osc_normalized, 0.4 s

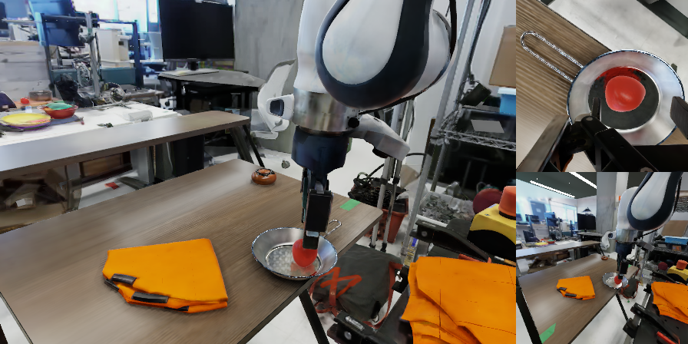R 488 0 64, -1 0 -100, -60 80 1, 69. Camera 254 395 341, 61 -70 -38, -74 -67 5

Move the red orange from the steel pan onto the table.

[0.002, 0.000, -0.097, 0.000, 0.000, 0.000, -0.54]
